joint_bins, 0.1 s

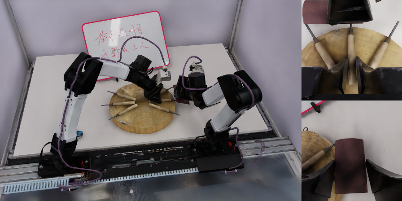R joints 16 69 12 33 9 23, 307 -228 70, 91 10 -41, -3 -95 -30, 66. L joints -48 119 81 -13 34 32, 277 -117 64, -6 -77 -64, -100 6 2, 15. Camera -739 62 1041, 72 -10 -69, -13 -99 0

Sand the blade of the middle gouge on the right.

130 117 126 112 131 131 139 128 128 128 128 128 128 0
